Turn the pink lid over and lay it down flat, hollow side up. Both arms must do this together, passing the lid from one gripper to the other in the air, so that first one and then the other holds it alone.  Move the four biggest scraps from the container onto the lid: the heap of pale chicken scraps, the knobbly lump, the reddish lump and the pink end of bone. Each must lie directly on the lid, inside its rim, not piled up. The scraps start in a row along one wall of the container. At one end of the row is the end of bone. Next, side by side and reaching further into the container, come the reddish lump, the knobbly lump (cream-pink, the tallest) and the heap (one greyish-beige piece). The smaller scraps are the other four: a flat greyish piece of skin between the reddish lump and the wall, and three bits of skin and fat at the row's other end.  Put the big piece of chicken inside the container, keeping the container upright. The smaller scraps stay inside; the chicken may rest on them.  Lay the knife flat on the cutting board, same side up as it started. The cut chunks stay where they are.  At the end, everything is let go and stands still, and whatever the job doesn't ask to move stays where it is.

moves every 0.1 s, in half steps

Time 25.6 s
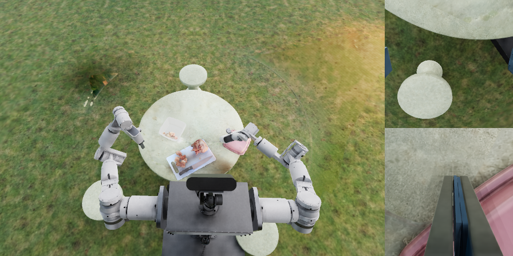C560 R556836424483586548594499535000e626764347 L410785386504600495575494434095e374749353

R496480502500500500514
R497476500500500500507
R500476500500500500526
R502474501500500500523
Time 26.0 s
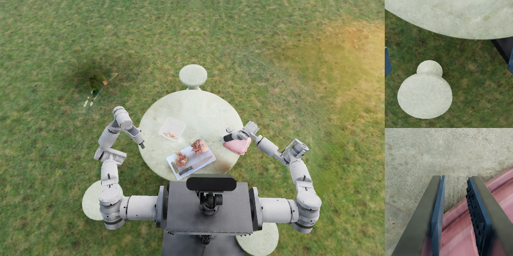C560 R556832424483586547594499535023e626762348 L410785386504600495575494434095e374749353

R502474501500500500540
R500476500500500500531
R500486500500500500519
R500498503500500500506
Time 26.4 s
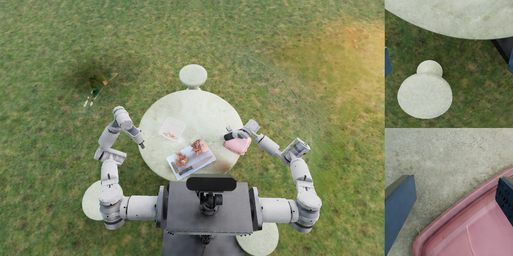C560 R556828424483586547594499535061e627760349 L410785386504600495575494434095e374749353

hold
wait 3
R502500501e500500500
R505500509503498500500e504500498
R509502520508494499500e510500498
